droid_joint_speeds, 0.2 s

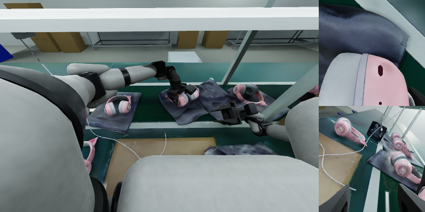R joints -20 75 -52 -94 68 -74 -89, 350 -193 187, -15 99 3, 87 12 48, 44. L joints -62 22 -62 -84 -3 0 -76, 497 -59 144, -19 -31 -93, -70 71 -9, 61. Torso joints 561. Base. Camera 65 62 552, 69 0 -72, 0 -100 0

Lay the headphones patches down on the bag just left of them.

[0.29, 0.09, 0.45, -0.21, -0.10, 0.14, 0.04, 0.50, -0.07, -0.62, -0.23, 0.61, -0.76, -0.15, -0.21, 0.50, 0.000, 0.000, 0.000, 0.00]
